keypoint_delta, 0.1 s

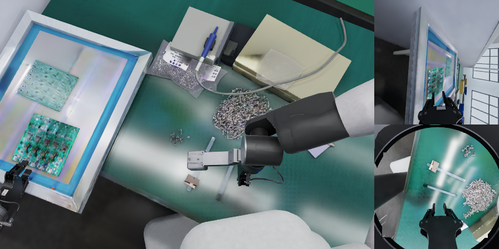R 140 983 168, 0 100 0, 7 0 100, 26. L -427 985 176, 15 56 81, 10 -83 55, 25. Camera 1070, 0 96 29, 100 0 0

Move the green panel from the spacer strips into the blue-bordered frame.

R500500500500500495500500504 L498489483499473511500485514
